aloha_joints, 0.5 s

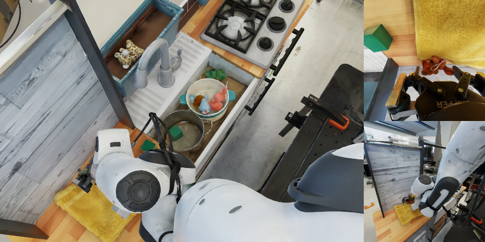R joints 45 82 -25 -83 9 189 39, 705 260 137, 58 -3 -81, 3 100 -1, 90. Camera 401 295 948, 22 -28 -93, -79 -61 0
[0.777, 1.431, -0.442, -1.446, 0.154, 3.301, 0.678, 1.00]

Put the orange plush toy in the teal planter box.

[0.758, 1.445, -0.431, -1.413, 0.151, 3.270, 0.692, 0.56]
